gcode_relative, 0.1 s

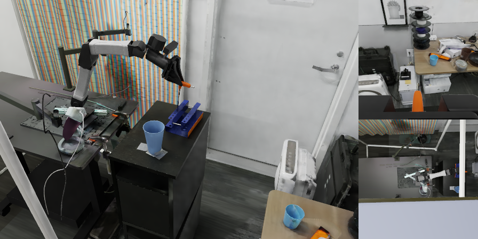R 555 95 236, 93 -4 -37, -5 -100 0, 16. Camera 982 -1000 872, -30 76 -58, 93 38 2

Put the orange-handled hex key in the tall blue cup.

G91 G1 X2.3 Y-2.5 Z17.4 A0.0 B-1.1 C-0.1 S0.0
